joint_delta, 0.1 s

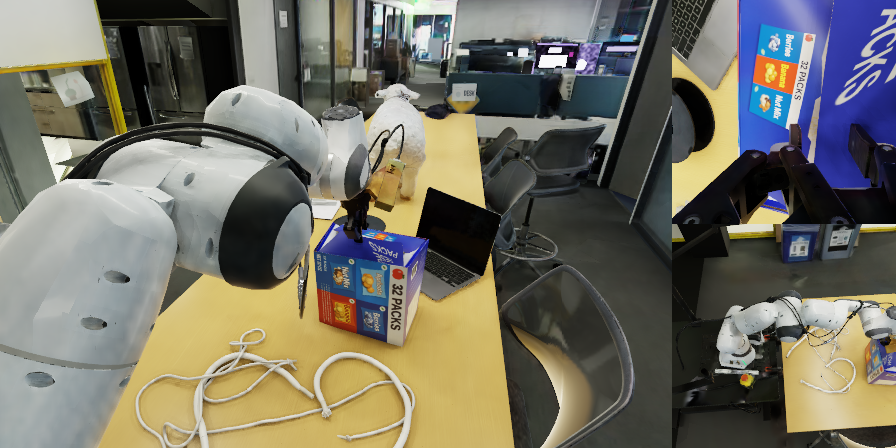R joints -13 43 13 -73 -13 138 -88, 839 -64 252, 39 -4 -92, -92 1 -39, 41. Camera -7 -272 706, 85 27 -44, 30 -95 -1

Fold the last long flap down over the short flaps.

R495509506488504542496499
